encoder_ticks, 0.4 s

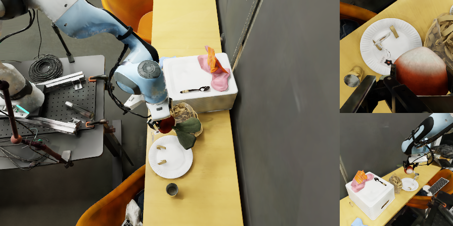R joints 18 35 -35 -109 28 142 2, 630 -175 271, 9 -5 -99, 57 82 1, 65. Camera 638 -597 1190, 2 45 -89, 100 -6 0
2253,2448,1647,809,2369,3666,2072,65

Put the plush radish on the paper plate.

2092,2609,1760,933,2443,3737,1892,25
